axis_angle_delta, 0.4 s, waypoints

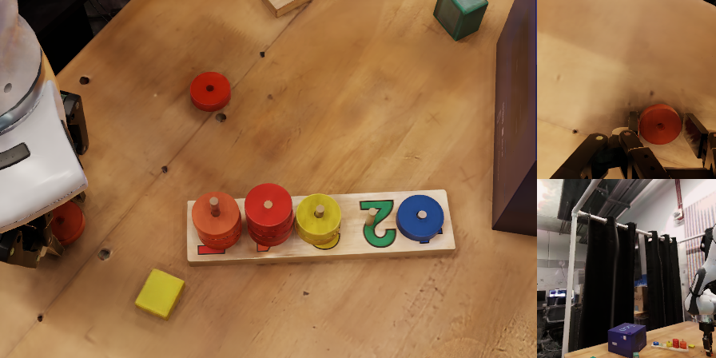R 471 -213 11, 0 0 -100, -45 90 0, 41. Camera 768 -289 581, -30 34 -89, 75 67 0

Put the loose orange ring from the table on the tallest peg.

position: -0.1 0.0 0.4; rotation: -0.27 -0.96 -0.05 0.1; gripper: 0.0
